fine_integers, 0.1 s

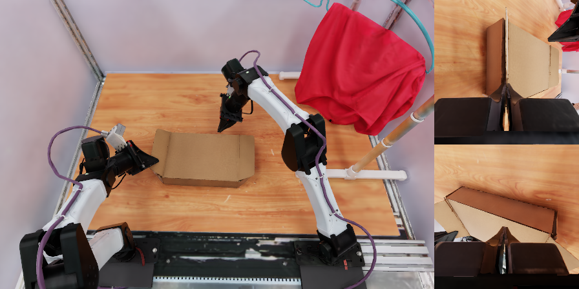R 398 23 94, 3 43 -90, -5 -90 -43, 0. L 269 240 97, 69 -52 -51, -2 -71 70, 2. Camera -117 12 855, 51 2 -86, 2 -100 -2
39763,2277,9351,-26993,738,-256,0,26889,23997,9739,22137,3492,8947,183

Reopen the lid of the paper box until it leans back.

39899,2010,8623,-27183,821,-242,0,26889,23997,9739,22137,3492,8947,0
